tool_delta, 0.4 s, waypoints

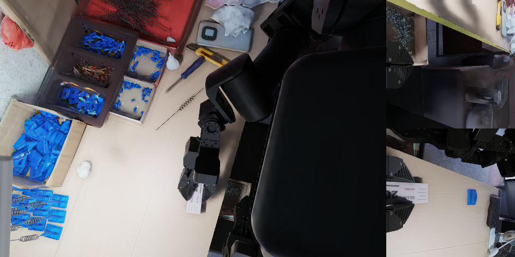R 6 743 -38, -9 73 -68, -99 -1 13, 36. L 157 826 -62, 25 53 81, 95 0 -30, 2. Camera 772, 0 98 19, 100 0 0

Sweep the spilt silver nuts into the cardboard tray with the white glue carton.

R499449500501500500488 L500500500500500500498
